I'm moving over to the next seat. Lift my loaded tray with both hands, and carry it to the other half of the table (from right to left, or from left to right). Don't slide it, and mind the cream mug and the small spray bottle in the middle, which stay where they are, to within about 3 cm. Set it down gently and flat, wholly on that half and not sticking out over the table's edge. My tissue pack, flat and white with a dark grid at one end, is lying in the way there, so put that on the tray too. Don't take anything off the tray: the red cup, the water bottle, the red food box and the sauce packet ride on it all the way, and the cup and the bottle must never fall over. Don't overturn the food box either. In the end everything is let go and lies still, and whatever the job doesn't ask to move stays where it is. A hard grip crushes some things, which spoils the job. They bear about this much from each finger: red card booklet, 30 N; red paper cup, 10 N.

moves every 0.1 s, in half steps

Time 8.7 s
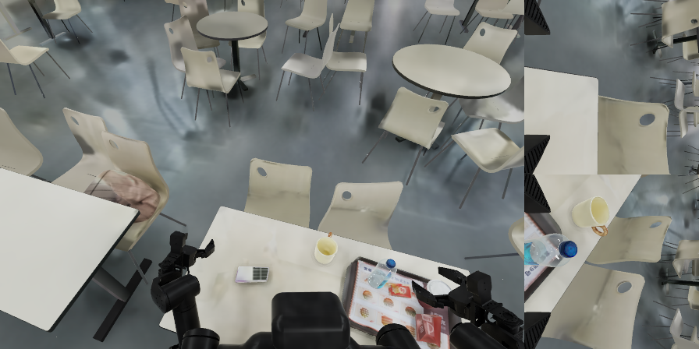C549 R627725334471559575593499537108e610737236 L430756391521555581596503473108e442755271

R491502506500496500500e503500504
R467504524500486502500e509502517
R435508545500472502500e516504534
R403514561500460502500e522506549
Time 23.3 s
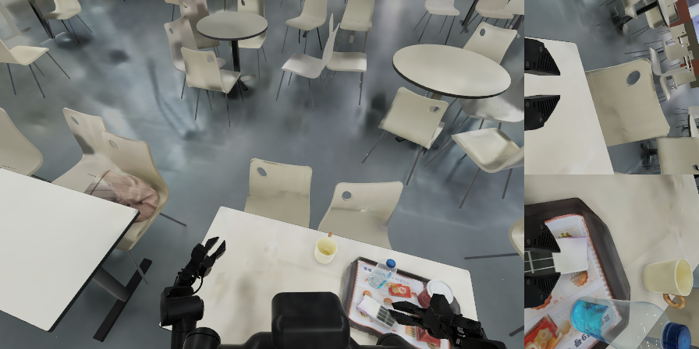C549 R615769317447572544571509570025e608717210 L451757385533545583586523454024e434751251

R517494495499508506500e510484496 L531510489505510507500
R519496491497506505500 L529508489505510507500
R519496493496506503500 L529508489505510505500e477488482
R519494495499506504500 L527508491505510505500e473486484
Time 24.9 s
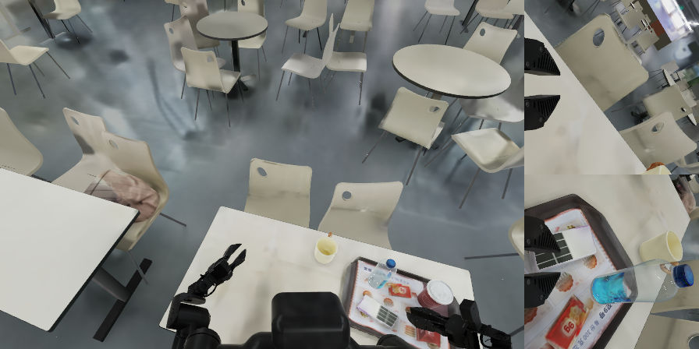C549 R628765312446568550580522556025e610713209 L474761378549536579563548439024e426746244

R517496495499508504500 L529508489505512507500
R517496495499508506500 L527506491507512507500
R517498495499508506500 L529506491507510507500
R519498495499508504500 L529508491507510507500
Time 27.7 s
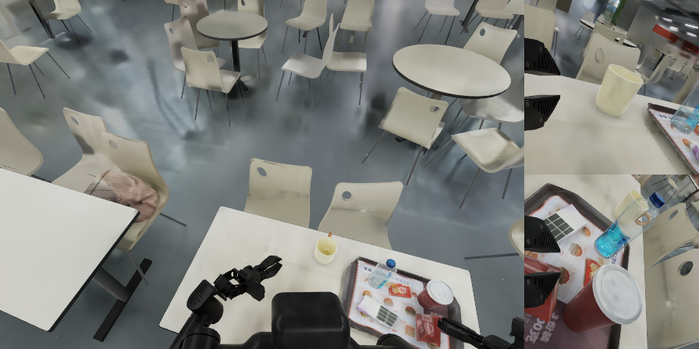C549 R652764305450559564585548522025e616712213 L513767365576533556503584446024e417745261

R518500497499508506500 L527506491508512509500
R520500497499508506500 L531504491507512507500
R520500497499506504500 L529504493507512507500
R518498497499506504500 L529504491507512507500
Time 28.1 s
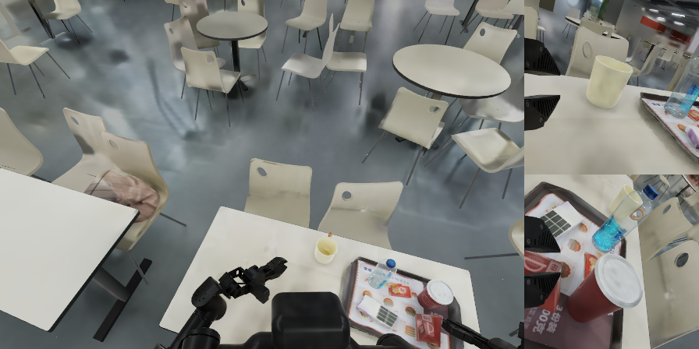C549 R655764304451558565584551517025e617711214 L519768364578534552494587451024e418746265

R518500497499508506500 L529504491510512509500
R518500497499508506500 L529504491507512507500
R518500497499508506500 L529504491507512507500
R518500497499506504500 L529504491507510507500
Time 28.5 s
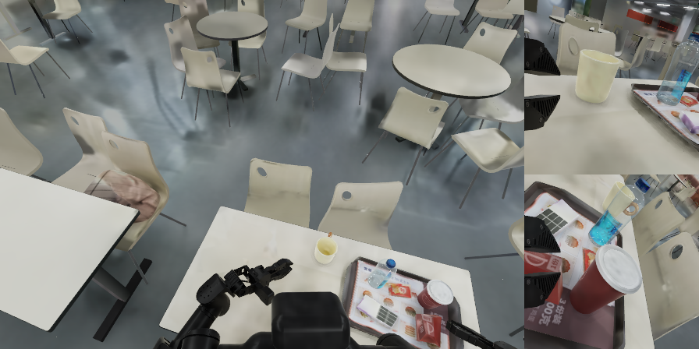C549 R659764302452557567583555512025e618711215 L524769362580536548486589457024e419746269

R518500497499506504500 L529506491507510507500
R518500497499506504500 L529506489507512507500
R520502497499508506500 L529504491507512507500
R518502497499508506500 L529504491507512507500
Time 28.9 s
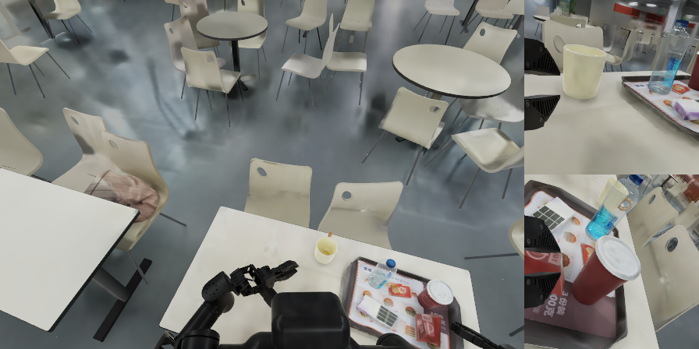C549 R662765301454556569581558507025e620711216 L530770360582537543478590463024e421747273

R518502499499508506500e511490504 L529504491507512507500
R518502499499506504500e513490504 L529506491508512509500
R517506493497506505500 L529504491507512507500
R517506493497506505500 L529504491507510507500
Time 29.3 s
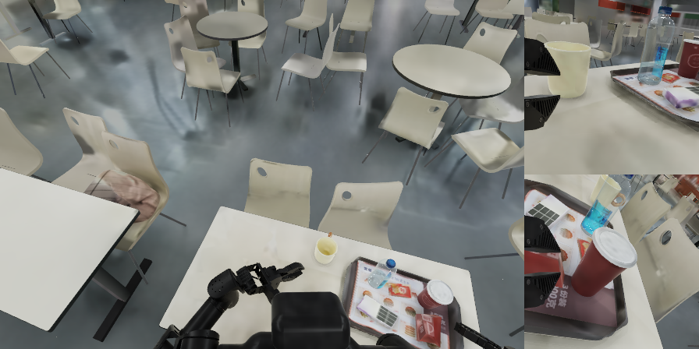C549 R666765301455555571579561503025e622710217 L536771358583539538471591470024e423748277

R518504497497506507500 L527506493509510507500
R516502499499506506500 L531504491507512507500
R516504499499506504500 L529504491507512507500
R518506497499508504500 L529504491507512507500
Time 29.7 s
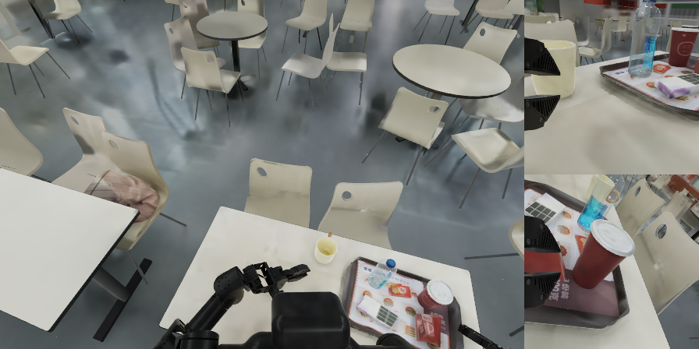C549 R669766300457554572577564498025e623710218 L541772356584542534464591477024e426748282

R518504499499508504500 L527506491507510507500
R518504499499506506500 L529506493507510507500
R518504499499506504500 L529506491507510507500
R516506499499506504500 L527504491507510507500
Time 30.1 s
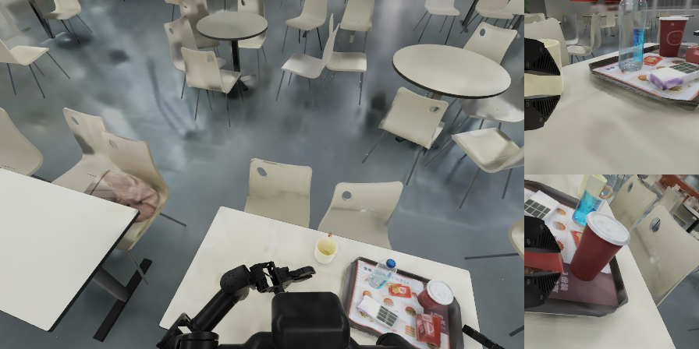C549 R673767299458554573575566494025e625710220 L547773355584544531459590485024e429749286

R516508497499506506500 L529506489507510507500
R516508499499506506500 L529506491507512507500
R514508500499506504500 L529506491507512507500
R514508500499506504500 L527506493507510507500
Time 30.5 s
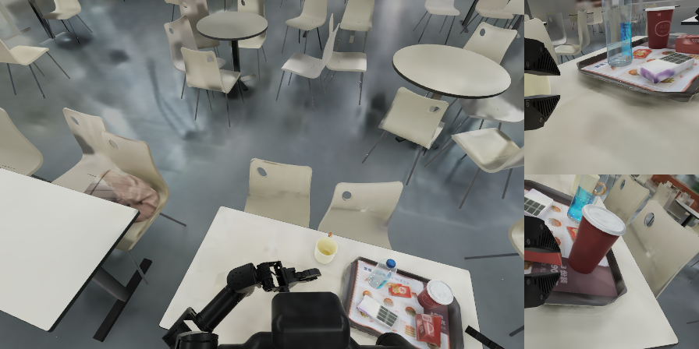C549 R676768298460553575572569490025e627710222 L552774353584546527454588493024e433749290

R516510499497506505500 L529506489505510507500
R514510500497506507500 L527506491505510505500
R514512502499506506500 L527504493507510505500
R514512500499506504500 L529506491507510507500
